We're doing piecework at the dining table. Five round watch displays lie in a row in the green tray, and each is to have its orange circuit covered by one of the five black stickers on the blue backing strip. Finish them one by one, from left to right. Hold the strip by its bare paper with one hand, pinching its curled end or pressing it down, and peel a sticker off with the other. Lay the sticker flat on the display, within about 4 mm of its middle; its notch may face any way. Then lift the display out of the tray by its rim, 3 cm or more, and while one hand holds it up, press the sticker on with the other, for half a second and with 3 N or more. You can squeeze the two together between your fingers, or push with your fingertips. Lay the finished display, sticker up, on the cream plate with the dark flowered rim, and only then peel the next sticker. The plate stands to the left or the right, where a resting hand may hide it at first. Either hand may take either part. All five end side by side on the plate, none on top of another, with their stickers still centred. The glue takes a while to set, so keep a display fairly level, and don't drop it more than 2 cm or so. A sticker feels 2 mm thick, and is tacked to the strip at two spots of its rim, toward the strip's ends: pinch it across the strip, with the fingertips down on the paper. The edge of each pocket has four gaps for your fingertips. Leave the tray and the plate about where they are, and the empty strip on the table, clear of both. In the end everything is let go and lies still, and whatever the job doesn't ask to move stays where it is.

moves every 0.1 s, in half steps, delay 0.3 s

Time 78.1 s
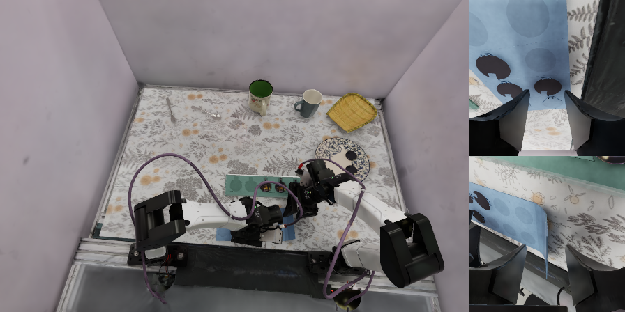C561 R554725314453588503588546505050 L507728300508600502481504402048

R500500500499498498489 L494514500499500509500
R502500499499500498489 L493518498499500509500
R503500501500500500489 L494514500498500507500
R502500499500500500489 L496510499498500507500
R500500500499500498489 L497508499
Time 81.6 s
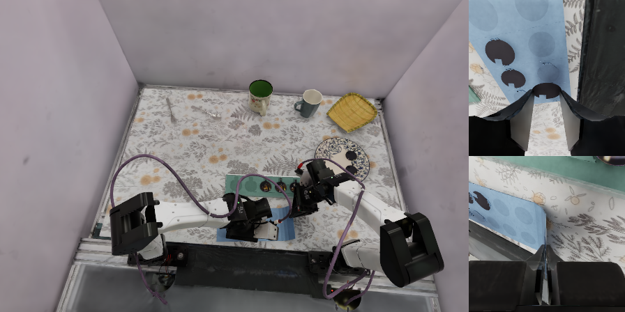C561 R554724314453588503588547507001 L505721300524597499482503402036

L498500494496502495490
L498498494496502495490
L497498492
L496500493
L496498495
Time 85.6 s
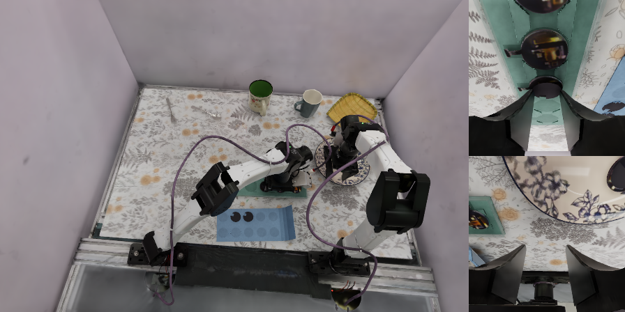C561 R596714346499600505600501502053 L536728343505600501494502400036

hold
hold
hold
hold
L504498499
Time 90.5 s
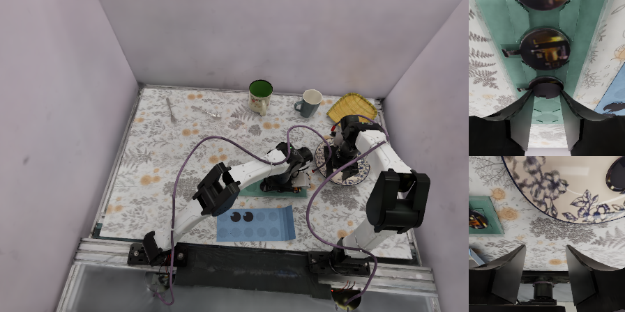C561 R596714346500600504600500502053 L535729343503600502494502400036

hold
hold
L499500498498500501514
L500500500498500501506
hold
hold
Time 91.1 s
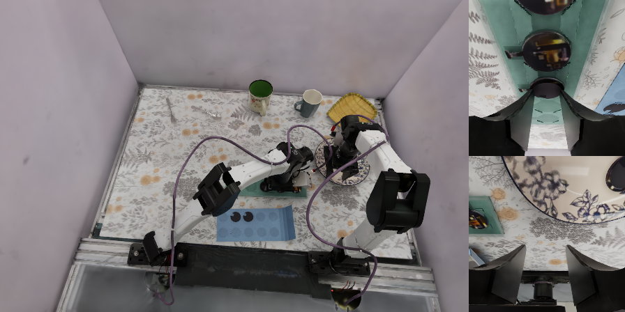C561 R596714346500600504600500502053 L536729343503600502494502400037

hold
hold
hold
hold
hold
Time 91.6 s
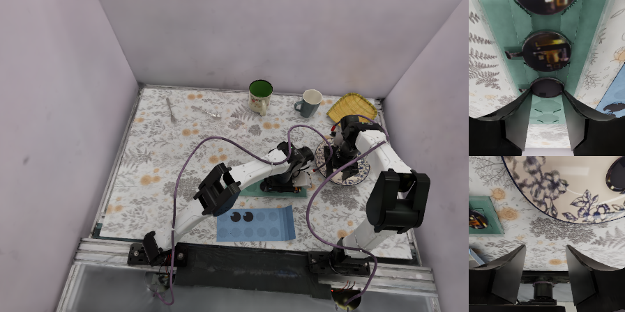C561 R596714346500600504600500502053 L536728343503600502494502400041

L500488500
L500478500
R481502500500504500500 L502450512513502496500
R464504499500508500500 L503430522527504493500
R415510499501510502500 L488410521559510489500
R375516497501512502500 L477380518590516479500
R336522496501510504500 L453360497611526472500
R323528494501510504500 L456342496622532461500
R319532495501512504500 L449356494623532457500
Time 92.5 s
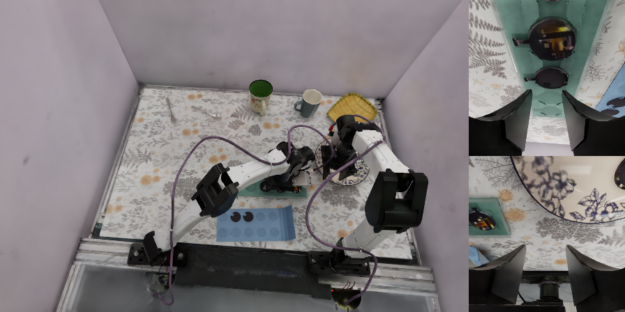C561 R588714346499600505600501500053 L530723342500599515490515402041

R318532499502510506500 L438374491619528458500
R330524508506508506500 L432402487604524463500
R341520511508506506500 L431414483590522466500
R374526508506506504500 L448432490566516472500
R399534506505504503500 L458454493548510480500
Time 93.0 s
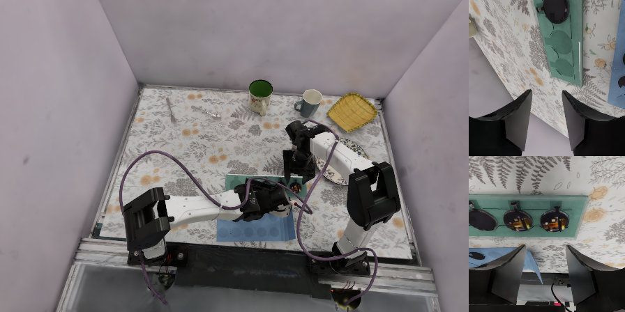C561 R553720344498600503600502503053 L512705331525571566474570434041

R435536503 L480464504531502485500
R459534503 L490476508522498489500
R477518506505504503500 L495480510514496491500
R483510506505502503500 L494484506511496490500
R489504504 L491488505510496492500
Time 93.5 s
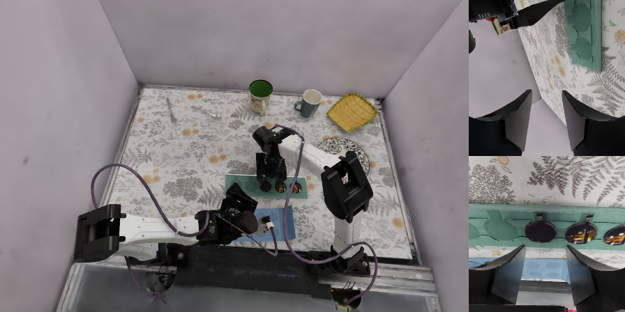C561 R536726344497600504600502504053 L505700328538551577474586456041

R490504501 L491488505510494492500
R492504501 L493488504508496493500
R492504501 L499488503506496494500
R492504501 L501494502
R493504498
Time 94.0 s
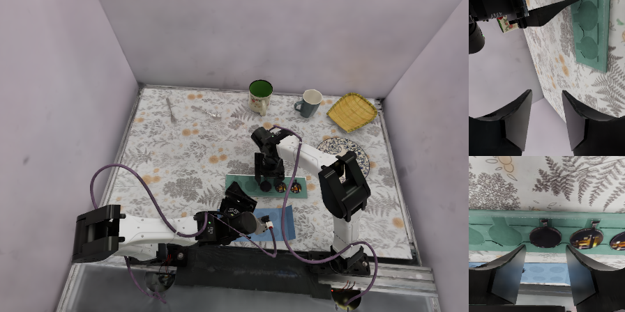C561 R535727345497600505600503502053 L504698328538547580476588459041

R497504497
L499504498
L499506498
R504502499 L499506498
R504502499 L498506501
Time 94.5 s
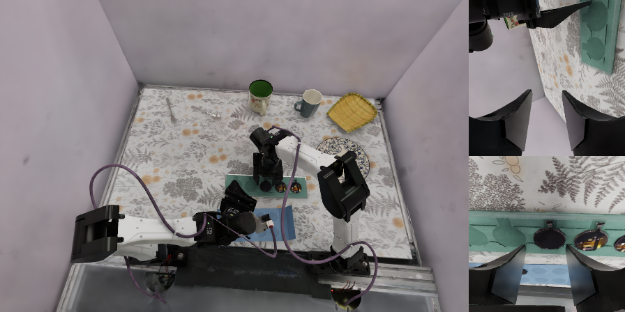C561 R533727345496600506600504502053 L504697329538544581479590461041

R504502499 L498506501
R504502499 L498506501
R504502499 L500504500
R504502499
R504502499
R505506496
R507510496
R507514496497500497500
R506514498497500497500
R504514499497500497500
R503514501
R503510501499500496500
R503506501
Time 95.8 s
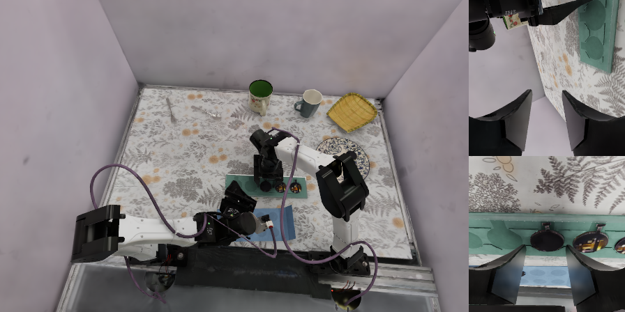C561 R534729344497600504600503502053 L504698329538545581478589461041

hold
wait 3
R501500502500500500494
R501500502500500500494
R499500503500500500489
R496500501501500502489
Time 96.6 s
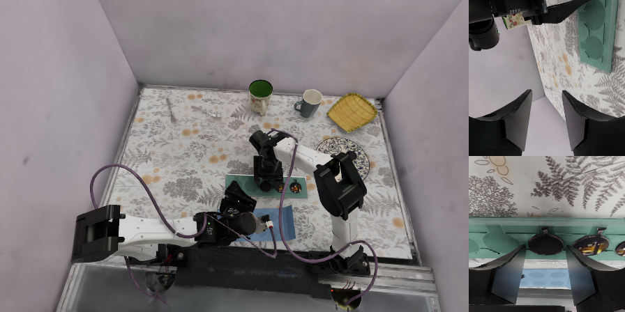C561 R535731344499600503600501502052 L504698329538545581478589461041

R496498501501500502489
R496498501499500503489
R495492504501500504494
R493484504504500505494
R496458501501502504494
